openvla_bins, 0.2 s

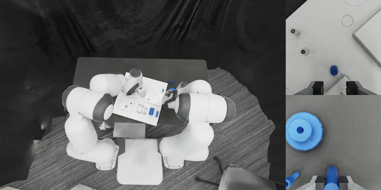R 276 31 1177, 2 30 95, 96 27 -10, 16. L -43 -52 1183, 1 31 95, 52 81 -27, 28. Camera 1177, -1 -31 -95

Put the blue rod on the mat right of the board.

128 125 121 127 128 128 100 131 132 146 128 128 128 95
